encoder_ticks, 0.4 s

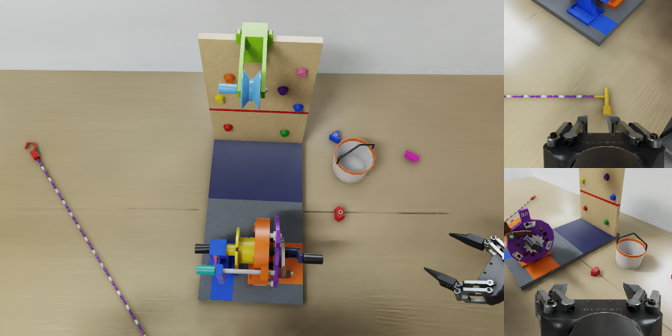R joints -21 -22 -48 116 68 14 -31, 349 -329 182, 55 61 -57, 74 -68 -1, 82. L joints -45 44 106 -141 -14 36 44, 190 262 74, 30 -35 -89, -79 -62 -2, 29. Camera 152 1 913, 45 0 -90, 0 -100 0
1806,1803,1503,3364,2822,2202,1699,82,1530,2549,3260,445,1884,2455,2551,29

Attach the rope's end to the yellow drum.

1800,1794,1492,3372,2809,2215,1712,82,1541,2551,3268,445,1890,2463,2547,29
